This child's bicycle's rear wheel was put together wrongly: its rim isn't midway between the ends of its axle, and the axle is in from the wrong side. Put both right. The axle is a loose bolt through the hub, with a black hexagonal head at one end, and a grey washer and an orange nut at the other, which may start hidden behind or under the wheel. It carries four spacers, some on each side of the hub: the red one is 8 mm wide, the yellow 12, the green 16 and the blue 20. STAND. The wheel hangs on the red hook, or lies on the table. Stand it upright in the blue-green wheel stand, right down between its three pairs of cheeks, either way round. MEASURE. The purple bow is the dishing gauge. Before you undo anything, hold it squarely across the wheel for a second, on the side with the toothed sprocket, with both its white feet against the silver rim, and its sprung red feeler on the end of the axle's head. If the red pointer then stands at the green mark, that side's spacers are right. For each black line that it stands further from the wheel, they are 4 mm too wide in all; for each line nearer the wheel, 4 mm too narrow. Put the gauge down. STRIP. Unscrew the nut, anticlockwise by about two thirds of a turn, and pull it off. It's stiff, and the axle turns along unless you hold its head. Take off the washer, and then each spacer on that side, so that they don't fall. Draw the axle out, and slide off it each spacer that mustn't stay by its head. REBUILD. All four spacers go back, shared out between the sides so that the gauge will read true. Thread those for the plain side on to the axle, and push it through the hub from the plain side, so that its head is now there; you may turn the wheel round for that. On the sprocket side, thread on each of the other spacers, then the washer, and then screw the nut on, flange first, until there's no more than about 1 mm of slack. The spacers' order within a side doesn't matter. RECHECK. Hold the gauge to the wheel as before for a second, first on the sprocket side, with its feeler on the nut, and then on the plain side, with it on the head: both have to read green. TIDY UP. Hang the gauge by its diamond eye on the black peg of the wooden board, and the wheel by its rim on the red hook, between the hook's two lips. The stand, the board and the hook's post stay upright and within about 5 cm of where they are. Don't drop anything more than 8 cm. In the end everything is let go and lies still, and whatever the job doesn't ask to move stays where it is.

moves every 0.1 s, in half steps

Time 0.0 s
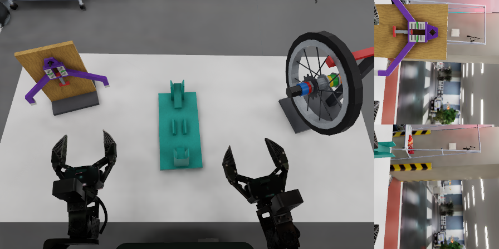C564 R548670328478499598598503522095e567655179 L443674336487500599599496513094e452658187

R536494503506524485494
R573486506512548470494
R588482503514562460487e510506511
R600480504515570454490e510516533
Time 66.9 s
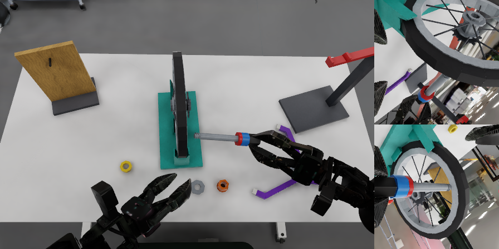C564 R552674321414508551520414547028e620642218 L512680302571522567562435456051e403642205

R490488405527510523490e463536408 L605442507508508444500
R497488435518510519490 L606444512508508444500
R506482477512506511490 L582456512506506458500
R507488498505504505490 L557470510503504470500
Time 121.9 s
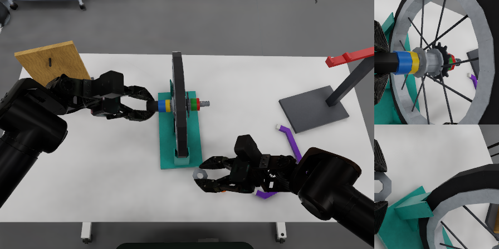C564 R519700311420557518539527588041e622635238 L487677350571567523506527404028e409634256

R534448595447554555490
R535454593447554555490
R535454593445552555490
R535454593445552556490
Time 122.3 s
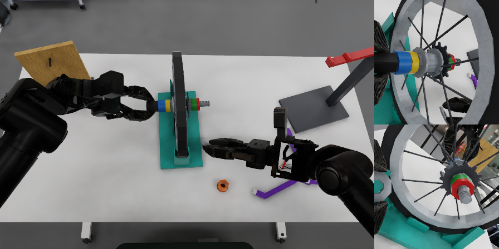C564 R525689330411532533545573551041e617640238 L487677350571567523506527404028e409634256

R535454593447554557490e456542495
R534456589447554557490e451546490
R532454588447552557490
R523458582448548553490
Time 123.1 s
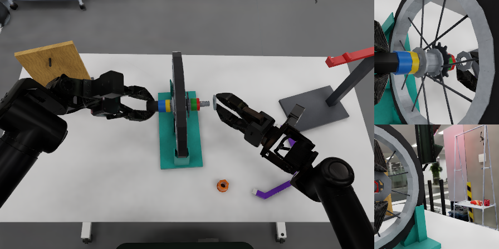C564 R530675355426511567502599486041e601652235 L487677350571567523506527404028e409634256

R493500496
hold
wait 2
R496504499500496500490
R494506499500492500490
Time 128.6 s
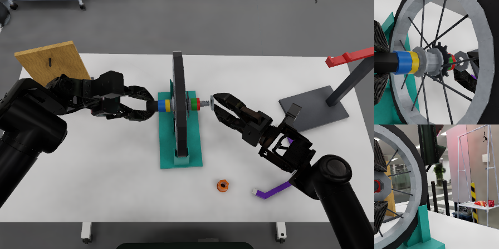C564 R528676356425510565501599486041e600652237 L487677350571567523506527404028e409634255

R484500498
R481502495
R481502495
R479502495
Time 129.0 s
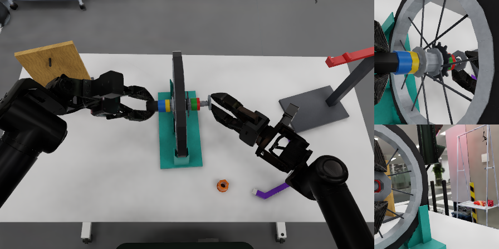C564 R527676356425510566501599486041e599653236 L487677350571567523506527404028e409634255

R475500494
R500500500500500500490
R500500500
hold
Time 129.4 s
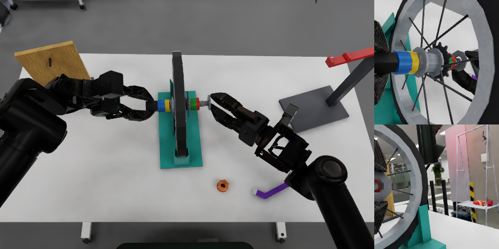C564 R527676356425510566501599486041e599653236 L487677350570567523506527404028e409634255

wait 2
R502500500
R508500502
R510500502
R510500502
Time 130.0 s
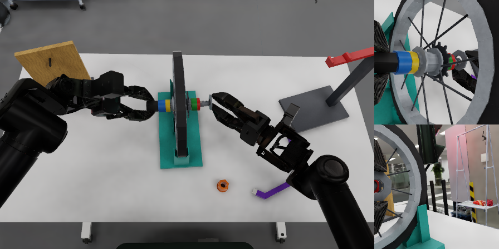C564 R528676356425510566501599486041e600652237 L487677350571567523506527404028e409634255

R504498499
hold
hold
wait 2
R503500495
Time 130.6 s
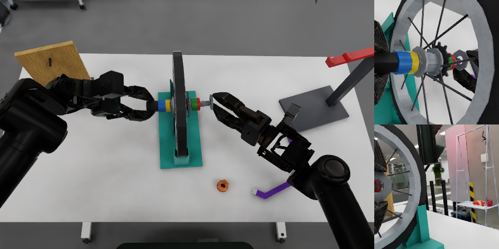C564 R528676356425510566501599486041e600652236 L487677350571567523506527404028e409634255

R504500491
R498502493
R488502497
R484502498
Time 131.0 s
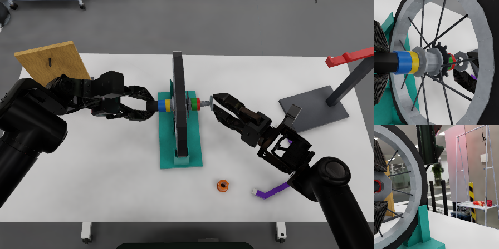C564 R528676355426510566501599486041e600653235 L487677350571567523506527404028e409634255

R480502497
R482502498
R480502497
R482502498
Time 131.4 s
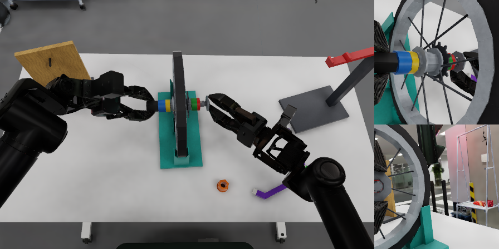C564 R525676355426510566501599486041e599653235 L487677350571567523506527404028e409634255

R480502497
R482502498
R480502497
R480502497
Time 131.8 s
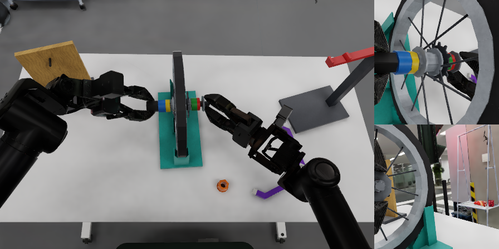C564 R522676355426510566501599486041e597654235 L487677350571567523506527404028e409634255

R482502498
R490502500
R494502499
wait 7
R500502500500498498517
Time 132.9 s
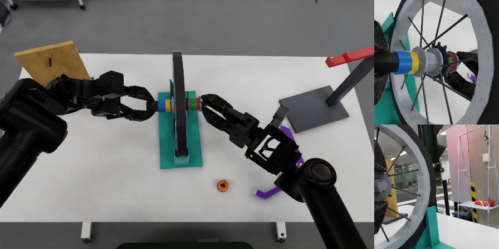C564 R520676355425510566501599486041e596654235 L487677350571567523506527404028e409634255

R500500500500498498518
R502500499500500500516
R504500501500500500508
R524496485
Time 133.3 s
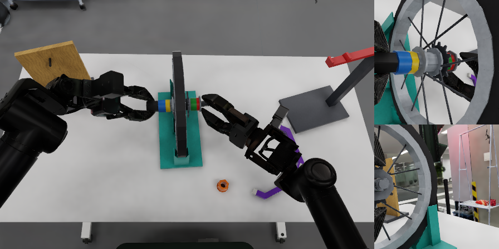C564 R520676354425511565502599486057e598654234 L487677350571567523506527404028e409634255

R546492470
R552512441513490474500
R544528420525480450500
R534534412530474435500
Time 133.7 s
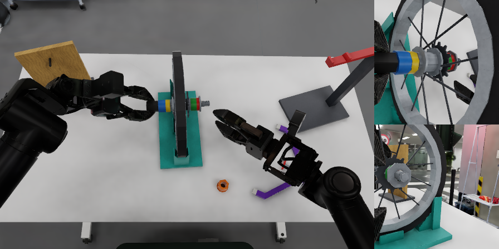C564 R529679342423521560526597499057e608650227 L487677350571567523506527404028e409634255

R526538410533470432500
R521540408534468430494
R519542408534468430494
R517540407534468430492
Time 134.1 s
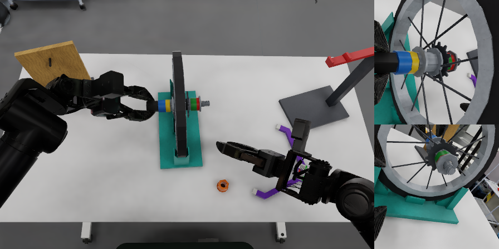C564 R535688325429546553567568530053e621640220 L487677350571567523506527404028e409634255

R517542405532470430495
R517542405532470430494e539456466
R514542402531468431500e531460473
R509544414527470441500
